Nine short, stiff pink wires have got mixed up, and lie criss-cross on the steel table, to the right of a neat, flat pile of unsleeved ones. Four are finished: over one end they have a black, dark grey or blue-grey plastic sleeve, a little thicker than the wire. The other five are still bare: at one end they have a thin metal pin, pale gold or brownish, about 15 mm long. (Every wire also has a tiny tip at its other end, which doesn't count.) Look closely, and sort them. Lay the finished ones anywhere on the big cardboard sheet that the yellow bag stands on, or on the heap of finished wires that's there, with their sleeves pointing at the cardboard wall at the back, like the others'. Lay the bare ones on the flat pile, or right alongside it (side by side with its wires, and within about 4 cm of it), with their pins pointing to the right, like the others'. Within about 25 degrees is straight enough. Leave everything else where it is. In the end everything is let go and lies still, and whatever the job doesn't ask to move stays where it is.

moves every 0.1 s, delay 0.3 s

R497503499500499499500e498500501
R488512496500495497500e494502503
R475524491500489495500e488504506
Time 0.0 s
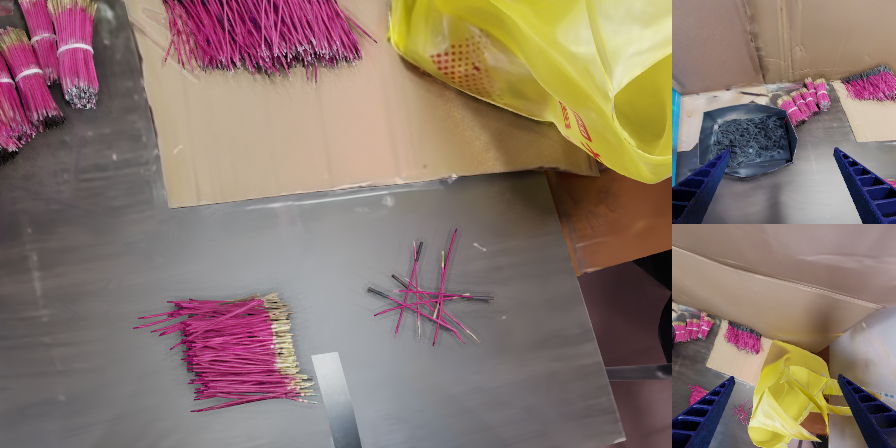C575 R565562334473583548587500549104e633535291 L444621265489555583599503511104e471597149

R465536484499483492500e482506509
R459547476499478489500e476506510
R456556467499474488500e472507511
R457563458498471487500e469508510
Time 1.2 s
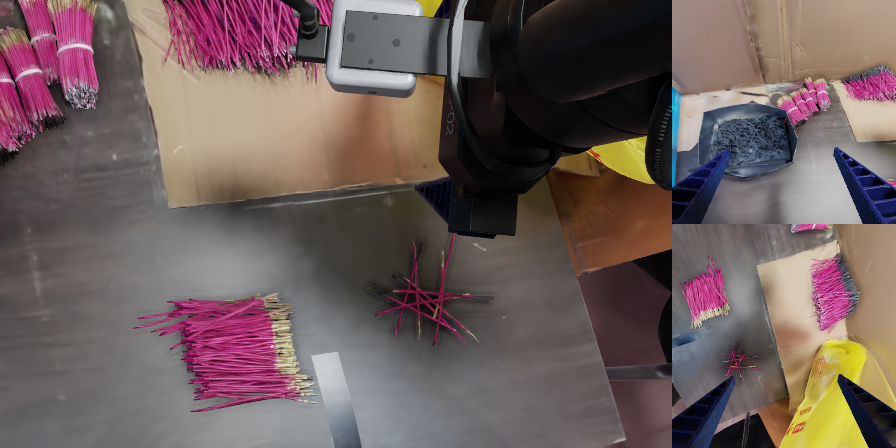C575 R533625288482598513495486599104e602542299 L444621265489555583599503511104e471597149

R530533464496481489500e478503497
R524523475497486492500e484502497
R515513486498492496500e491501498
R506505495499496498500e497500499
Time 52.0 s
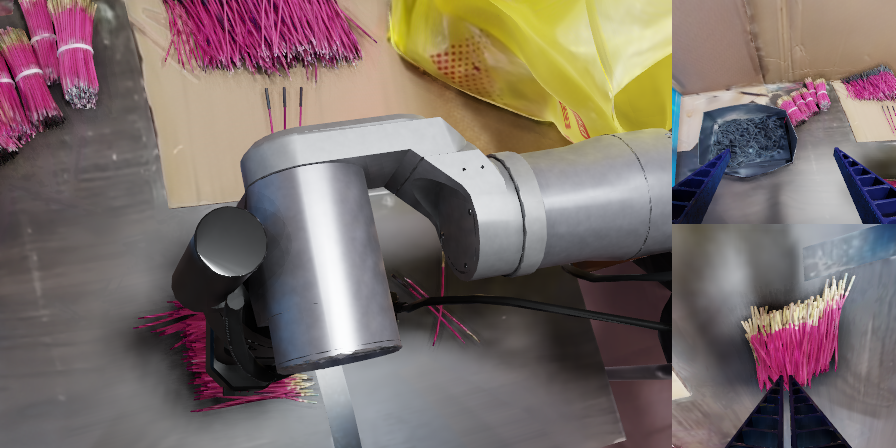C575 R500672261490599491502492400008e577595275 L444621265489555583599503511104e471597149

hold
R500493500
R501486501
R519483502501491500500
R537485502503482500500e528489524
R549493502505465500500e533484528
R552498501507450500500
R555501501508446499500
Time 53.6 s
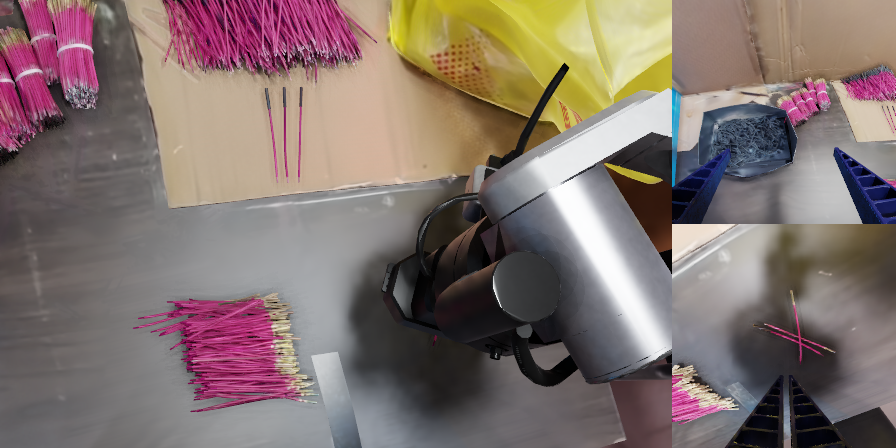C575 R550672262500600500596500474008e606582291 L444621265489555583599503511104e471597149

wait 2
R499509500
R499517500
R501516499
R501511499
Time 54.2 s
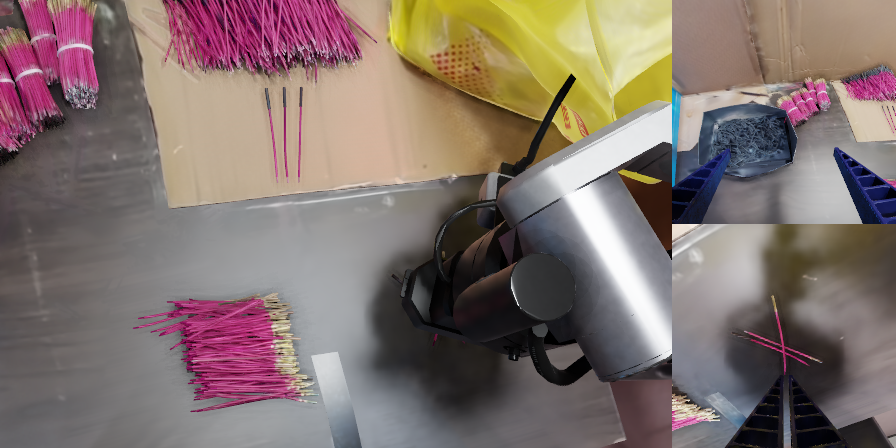C575 R550674263500600500597500474008e608583291 L444621265489555583599503511104e471597149

R500507499
R500504499
R500502499500499500492
R500502499500499500493
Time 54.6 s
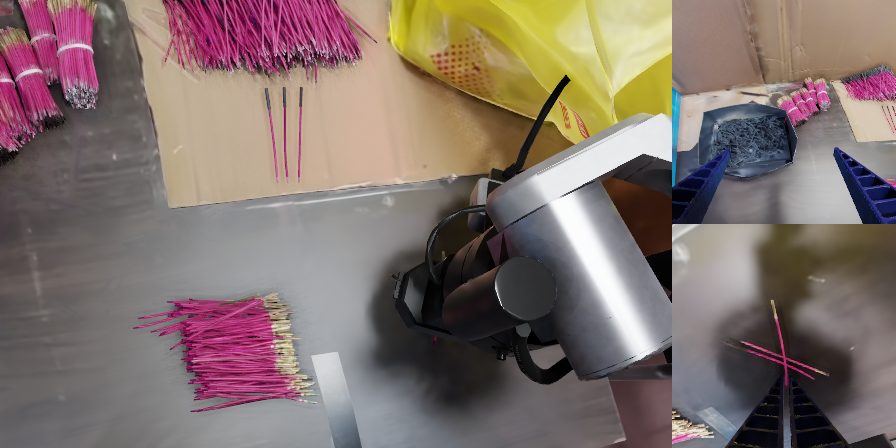C575 R551679262500600500597500474008e608585289 L444621265489555583599503511104e471597149

R502502499
R502502499
R502502499
R502502499
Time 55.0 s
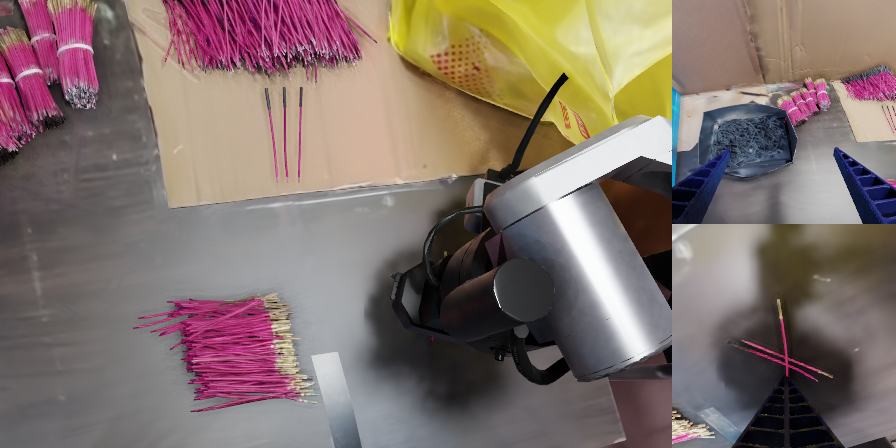C575 R550679263499600500597501475001e608585289 L444621265489555583599503511104e471597149

R502502499
R502502499
R502502499
R502502499
R502502499
R502502499
R502502499
R502502499
R502502499
R502502499
R502502499
R502502499
R502496499
R502489499
R491479501
R479473503
R483482502
R493494501
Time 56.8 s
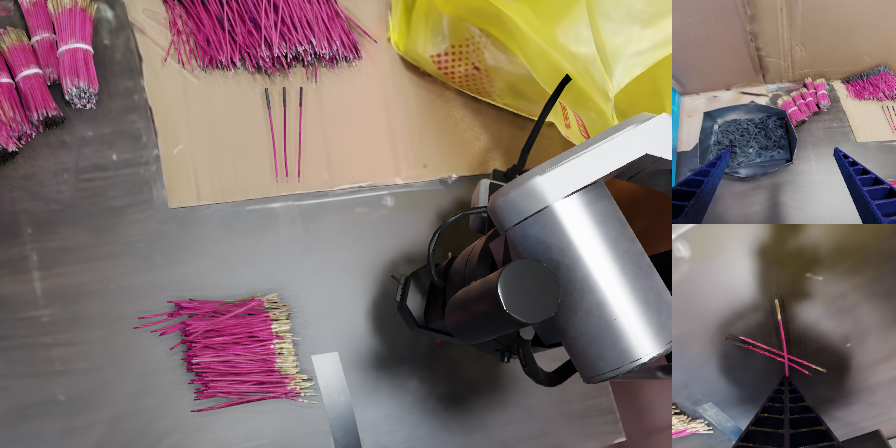C575 R550675262501600500597499475001e607584290 L444621265489555583599503511104e471597149

hold
hold
R486499498500508501500
R472497496499516501500
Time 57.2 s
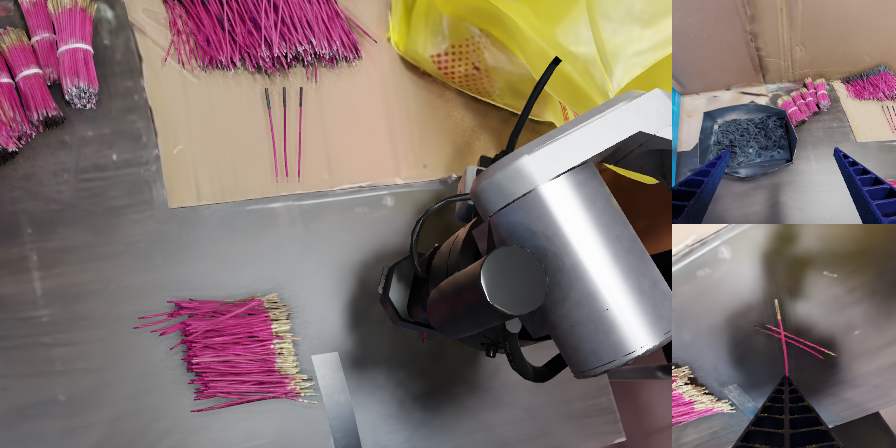C575 R545670263500600500596500473001e602583291 L444621265489555583599503511104e471597149

R461496495497530502500
R457496495496542502500
R456496495496546502500
R456496494495546502500
R457496494494546501500
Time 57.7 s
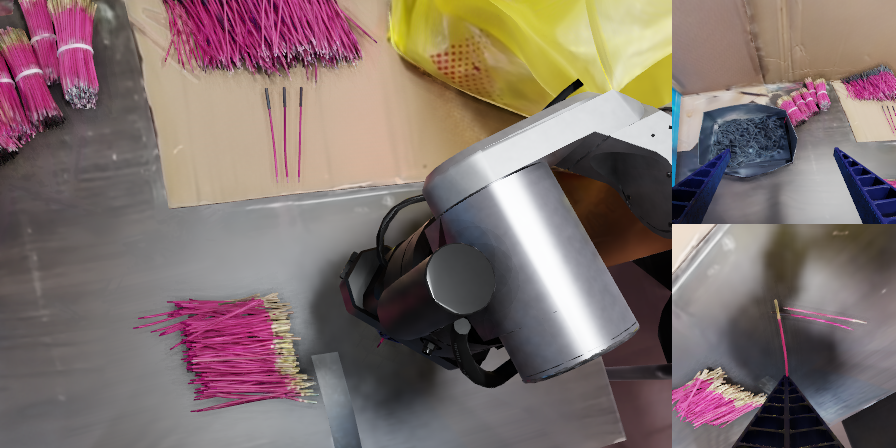C575 R532669261497600497577500437001e596587288 L444621265489555583599503511104e471597149

R458496494493546501500
R455498494494539500500
R454500493495531500500
R465507496498517500500
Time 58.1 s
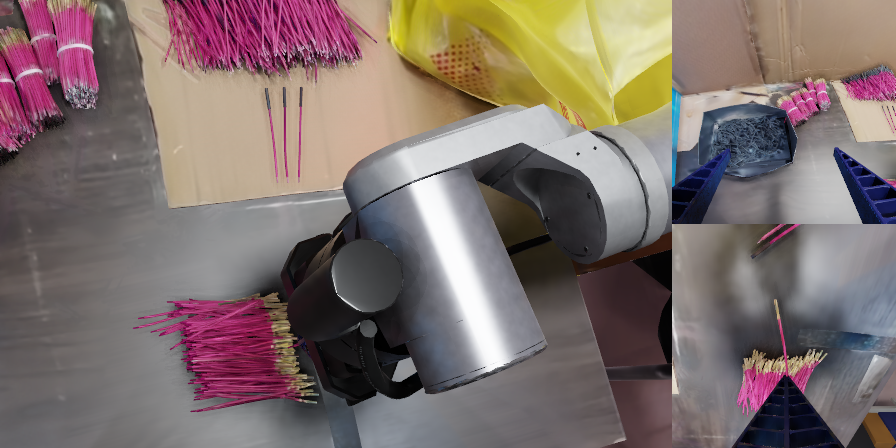C575 R514667259492599493519495402001e586593281 L444621265489555583599503511104e471597149

R479514499499505500500e479494494
R491511501500501499514e489491502
R498505502501500499509
R500501500500500500505
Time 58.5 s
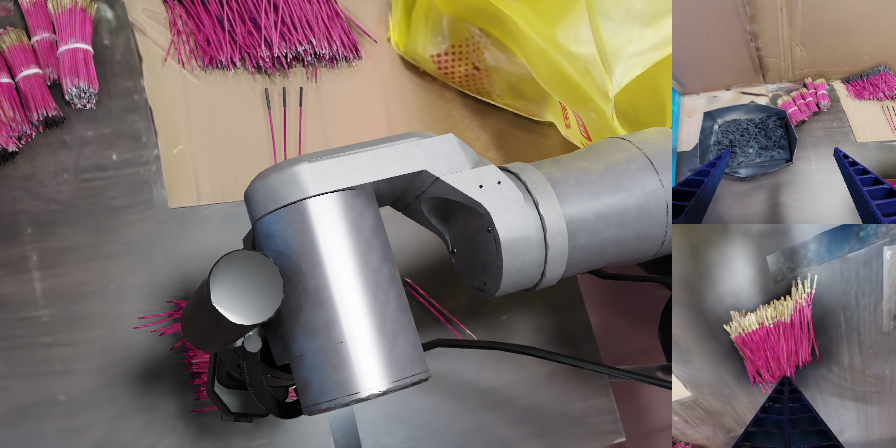C575 R499670256489599490491489401001e576595275 L444621265489555583599503511104e471597149

hold
hold
hold
hold
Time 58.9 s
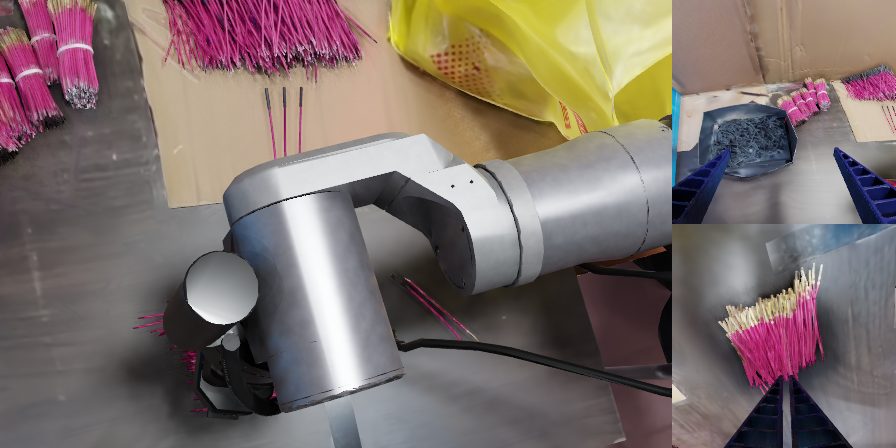C575 R499671257490599491491490401008e574593276 L444621265489555583599503511104e471597149

R501493500
R501486501
R515484503502491501500
R530485505503483501500
R537492504504468501500e526483525
R535497502505455502500e521479524
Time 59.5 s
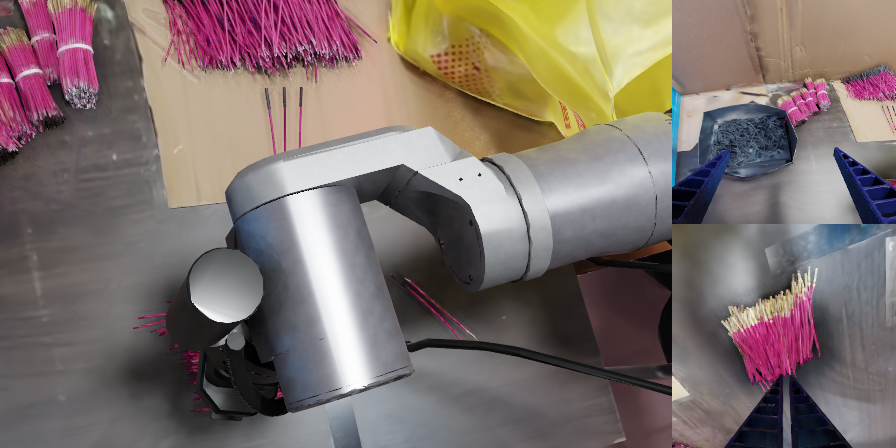C575 R503666258490599492500491400008e578590280 L444621265489555583599503511104e471597149

R531500505507450502500
R528500504506450502500
R527500504506450501500
R527500505506450500500
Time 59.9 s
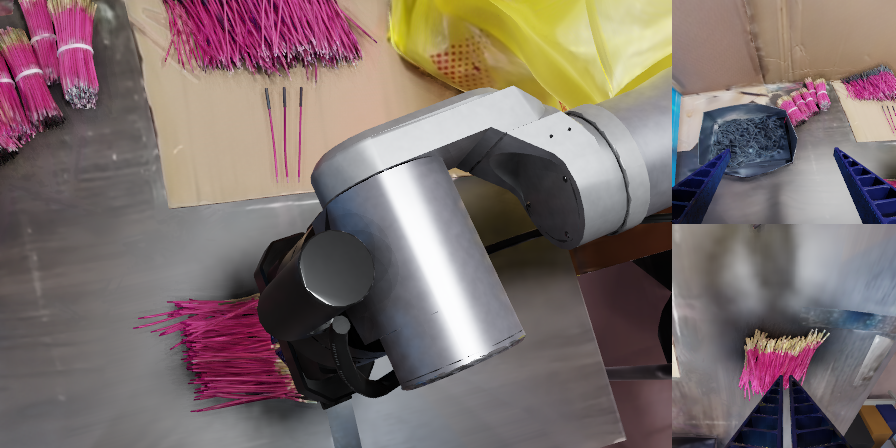C575 R516665258493599493553498415008e585585287 L444621265489555583599503511104e471597149

R527500503505449500500
R527500504504449500500
R527500504504450500500
R527500504504450499500
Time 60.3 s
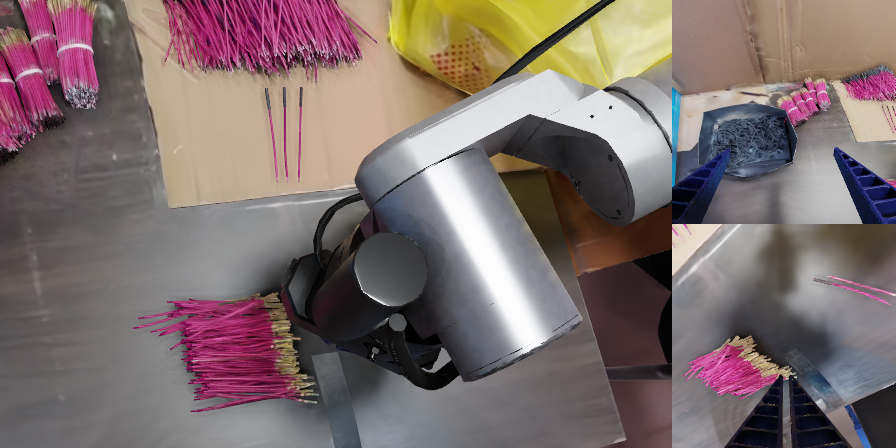C575 R529665260496600496599503485008e589577292 L444621265489555583599503511104e471597149

R529500503503451498500
R529500504503452499500
R537503505502466499500
R543505504501479499500
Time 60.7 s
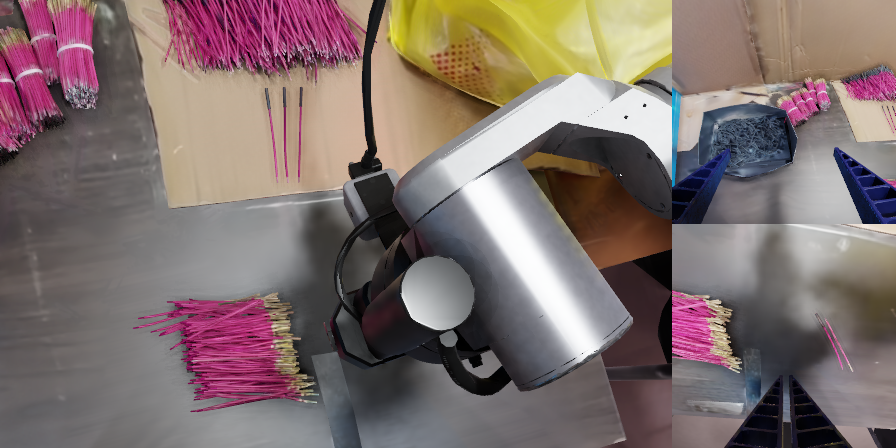C575 R539665261499600499587502549008e592572294 L444621265489555583599503511104e471597149

R537518503500490499500
R527529501
R516521500
R506507500
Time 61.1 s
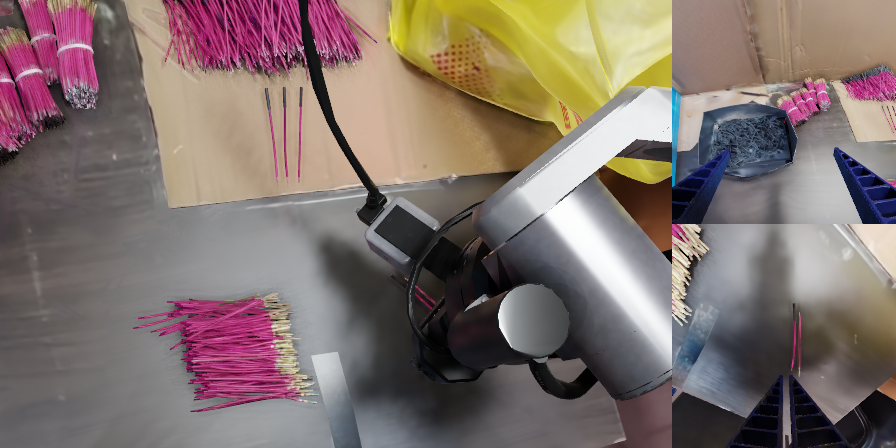C575 R553668263499600500564500577008e598569296 L444621265489555583599503511104e471597149

hold
hold
hold
R500507501
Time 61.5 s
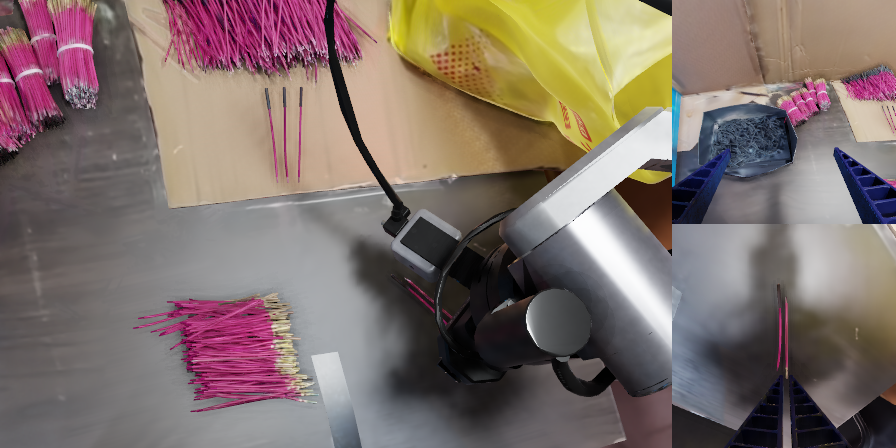C575 R557673263500600500564500577008e602572296 L444621265489555583599503511104e471597149

R500514502
R502514501
R501510500
R500506499e504511496
R500504499e506510496
R500502499500500500492
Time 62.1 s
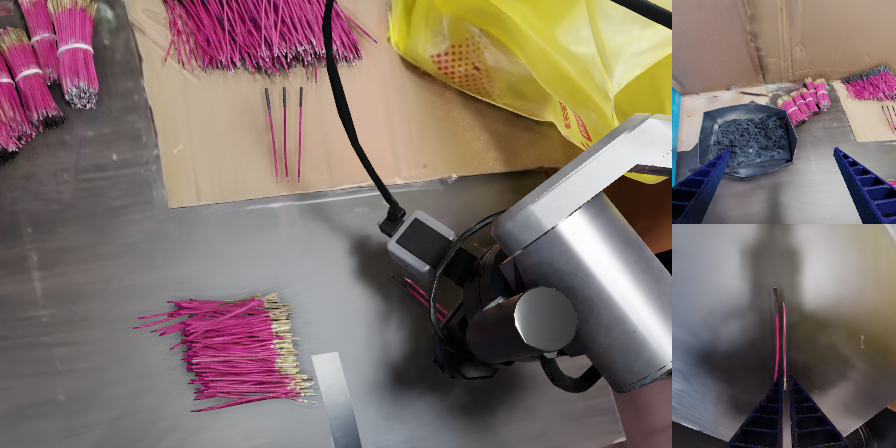C575 R557678263500600500564500576008e602574295 L444621265489555583599503511104e471597149

R500502500500500500493
R502502502
R502502502
R502502502
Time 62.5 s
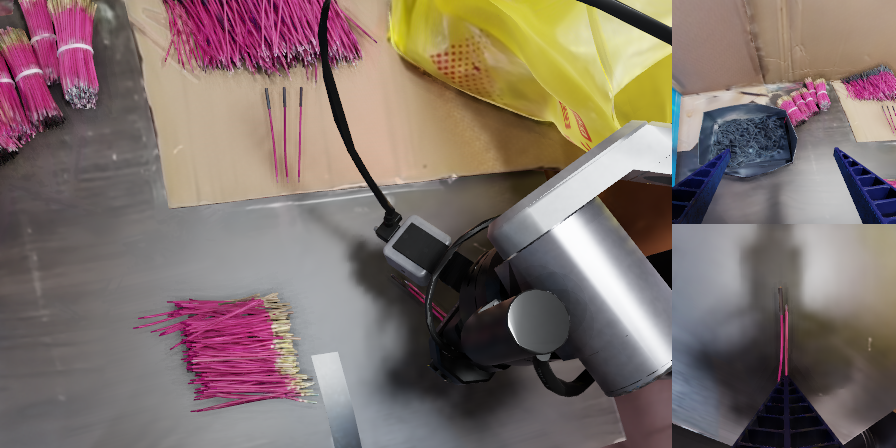C575 R556679262500600500564500577000e603577294 L444621265489555583599503511104e471597149

R502502502
R502502502
R502502502
R502502502
R502502502
R502502502
R502502502
R502502502
R502502502
R502502502
R502502502
R502502502
R502502502
R502496502
R502489502
R493479496
R483473491
R486482493
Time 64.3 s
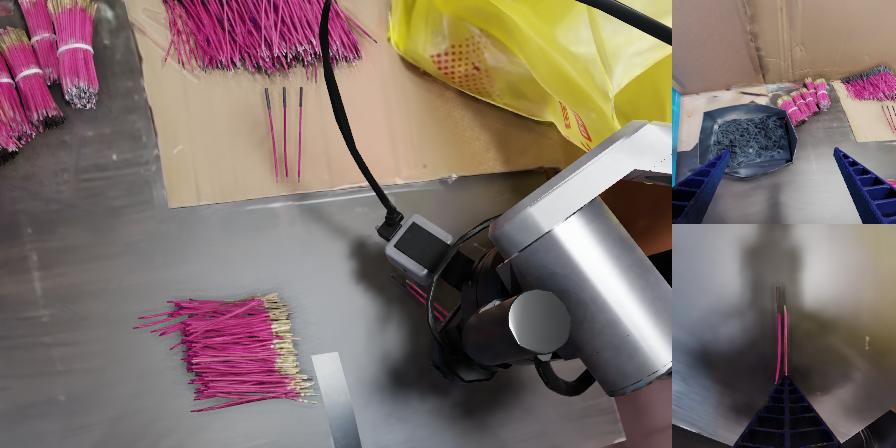C575 R557676263501600500564499576000e601575294 L444621265489555583599503511104e471597149

R494494498
hold
hold
hold
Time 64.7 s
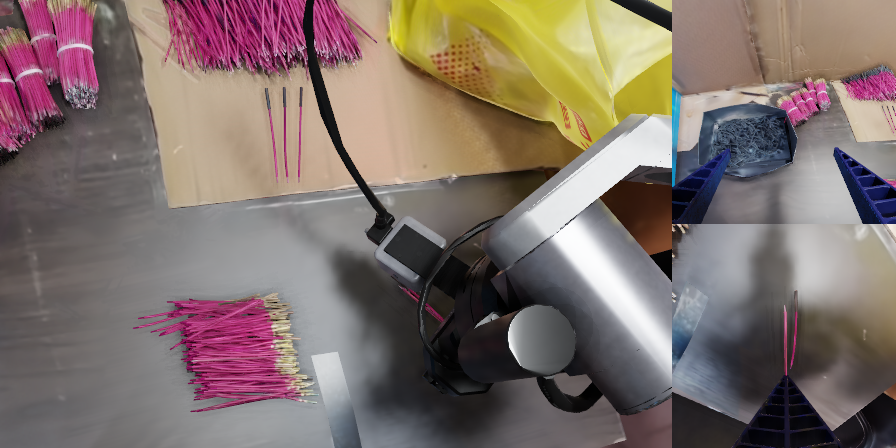C575 R553670261500600500564500577000e597573295 L444621265489555583599503511104e471597149

R483498500500493500500
R466497499500485500500
R443495501501472501500
R431495501501462501500
R426496501501463501500
R429498502501467500500
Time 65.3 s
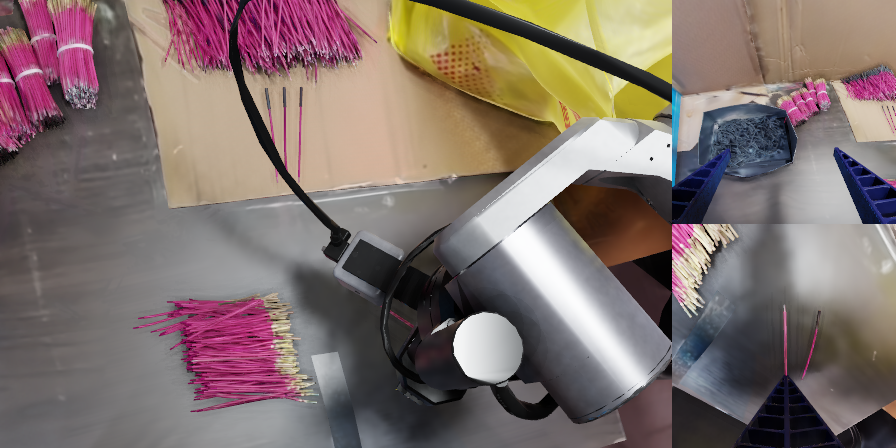C575 R541669259501600499543500590001e586573292 L444621265489555583599503511104e471597149

R451506503501481500500
R472514504501494501500
R491512503500498500514
R499505501500500500509
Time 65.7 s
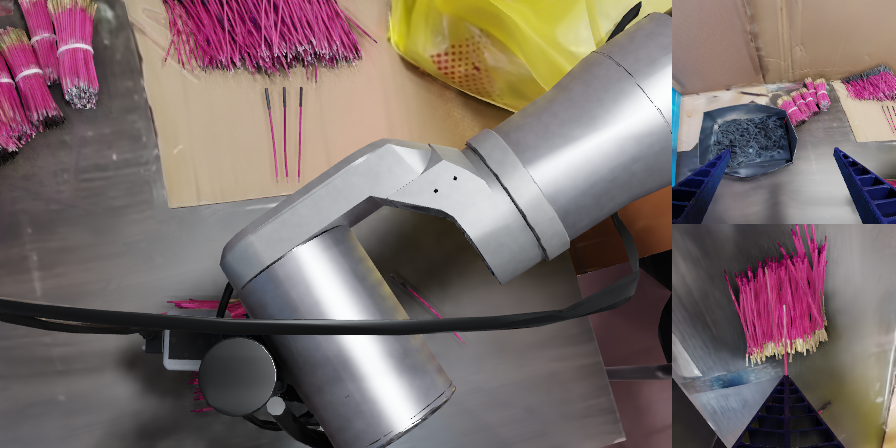C575 R513670259500600500497500600001e565572283 L444621265489555583599503511104e471597149

R501502501500500500505
hold
hold
hold
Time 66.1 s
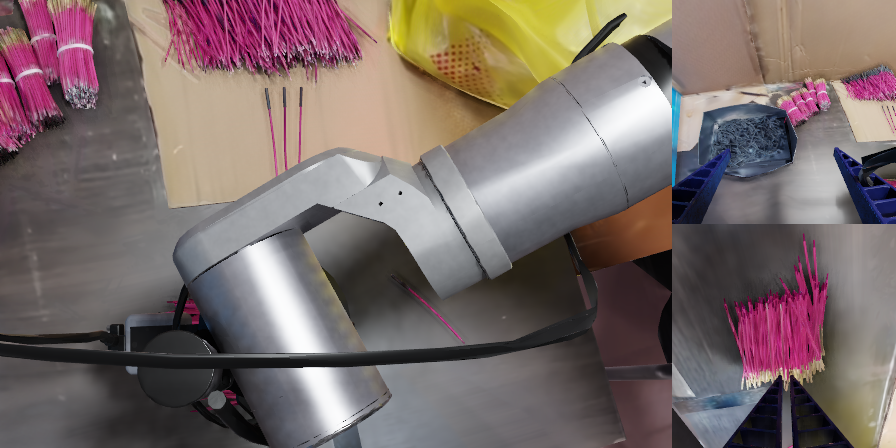C575 R512672260500600500496500600009e562573280 L444621265489555583599503511104e471597149

R500493501
R500486501
R516483504500508500500
R534485507500516500500
R547492510500529500500
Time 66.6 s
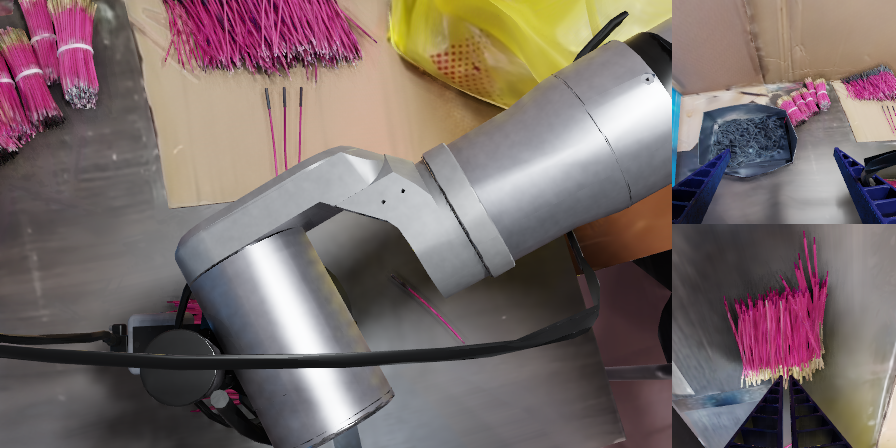C575 R512670260500600500496500600008e565572283 L444621265489555583599503511104e471597149

R552498508499540500500
R556503509499540500500
R556504509499536500500
R545515505499521500500
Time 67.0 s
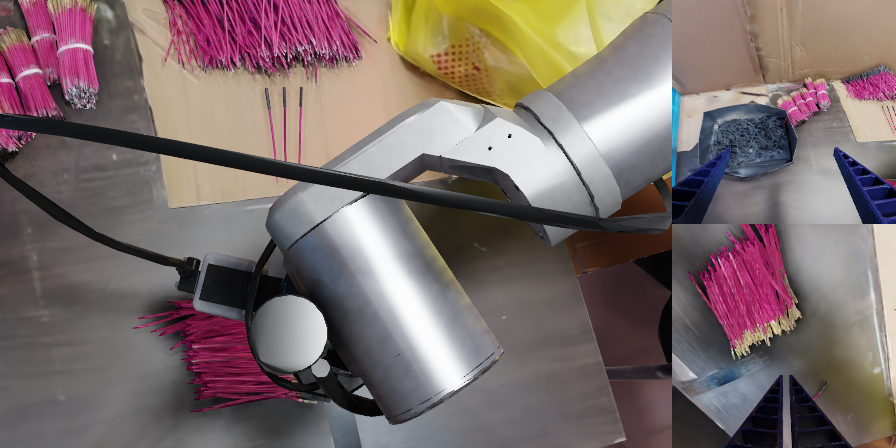C575 R529666265500600501539499592008e578570290 L444621265489555583599503511104e471597149

R531526503499508500500
R516518499
R506505500
hold
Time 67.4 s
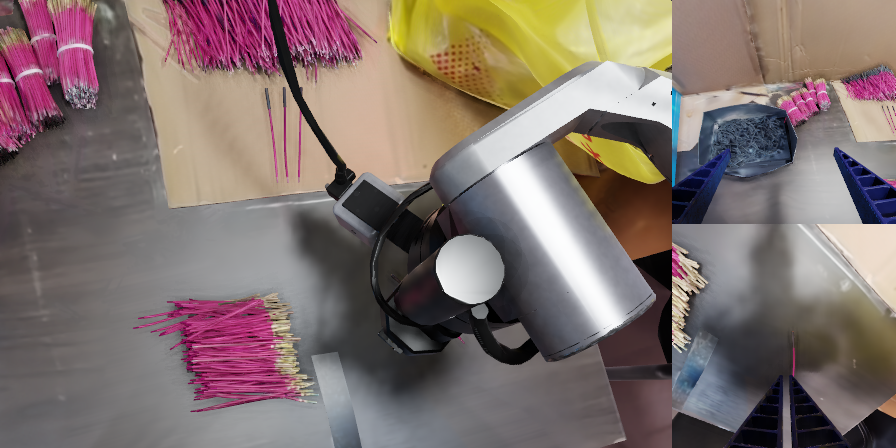C575 R547672268499600500567500574008e595572295 L444621265489555583599503511104e471597149

hold
R500507501
R500514501
R501514499
R500510499
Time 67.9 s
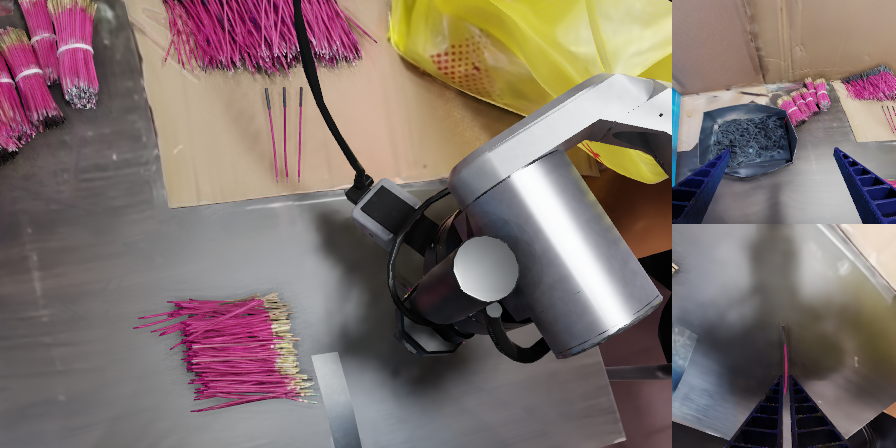C575 R549675268500600500568500573008e598574295 L444621265489555583599503511104e471597149

R500506499
R500504499
R500502499500500500492
R501502499500500500492
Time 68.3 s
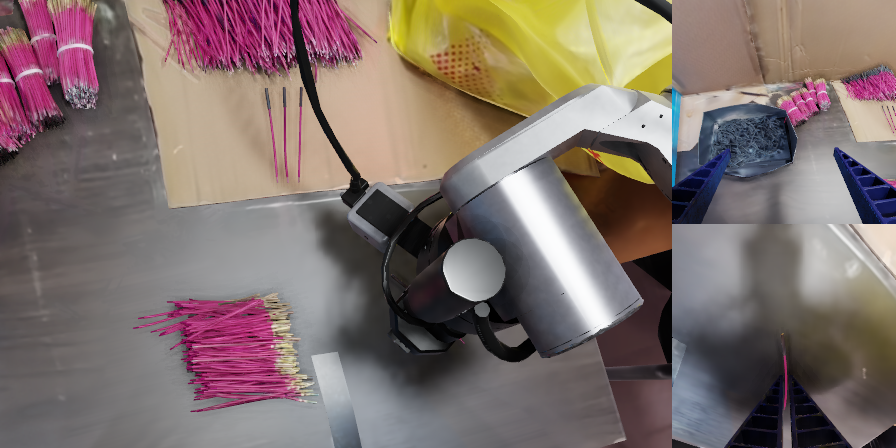C575 R549679268500600500568500573008e597576294 L444621265489555583599503511104e471597149

R502502501
R502502501
R502502501
R502502501
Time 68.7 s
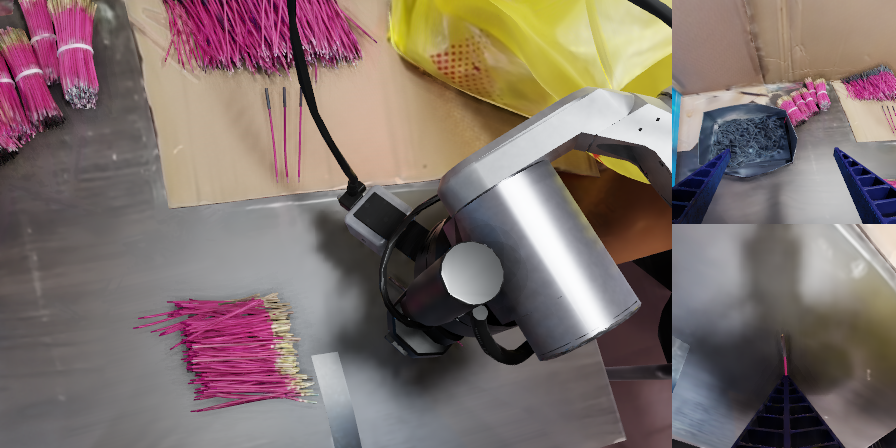C575 R548679267499600500568501573001e597576294 L444621265489555583599503511104e471597149

R502502501
R502502501
R502502501
R502502501
R502502501
R502502501
R502502501
R502502501
R502502501
R502502501
R502502501
R502502501
R502496501
R502489501
R503479509
R502473516
R501482513
R499494504
hold
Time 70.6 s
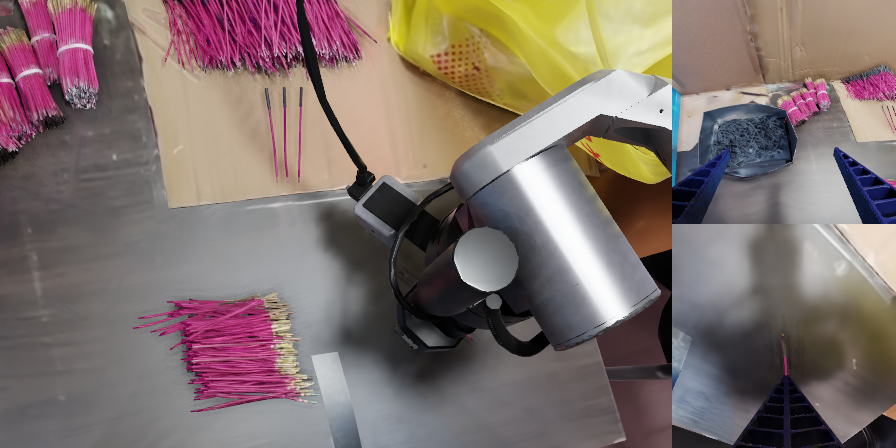C575 R550672271501600500568500573001e599573295 L444621265489555583599503511104e471597149

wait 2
R490499512501505500500
R481499525501510501500
R470499540502520502500
R465500547502528503500
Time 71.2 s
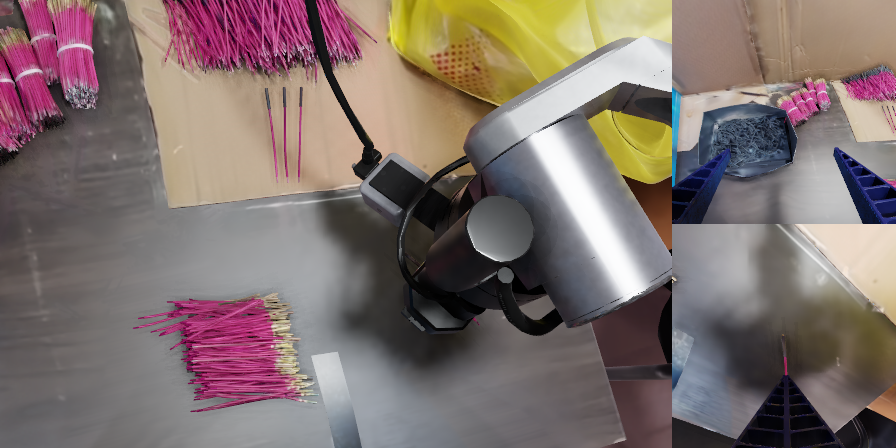C575 R548670275500600500572500570001e599570296 L444621265489555583599503511104e471597149

R461500551502530504500
R462500551502531503500
R463502550501527503500
R464505549501523503500
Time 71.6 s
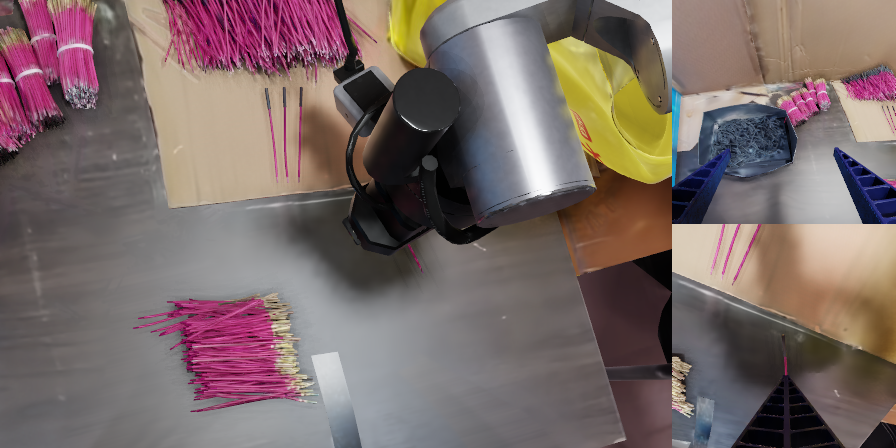C575 R534670293497600503592502538001e592572294 L444621265489555583599503511104e471597149

R477513534501514502500
R488519518501506501500
R497515505500503500514
R500506501500501500508
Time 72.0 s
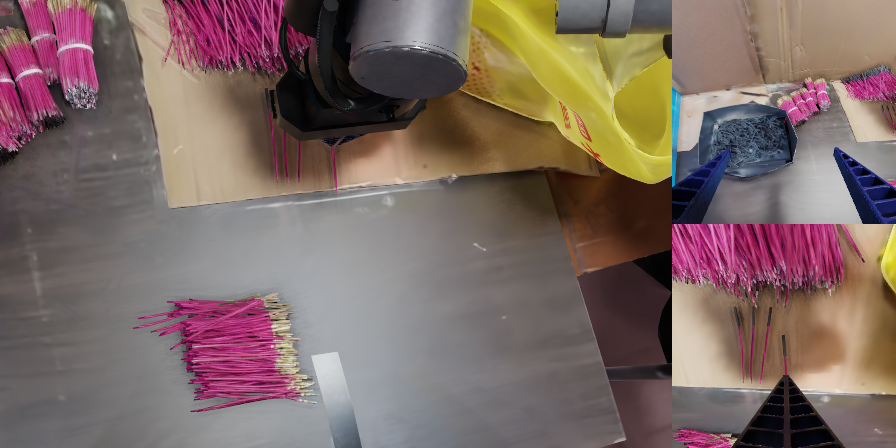C575 R523673309494600505599505514001e583574291 L444621265489555583599503511104e471597149

hold
hold
hold
hold
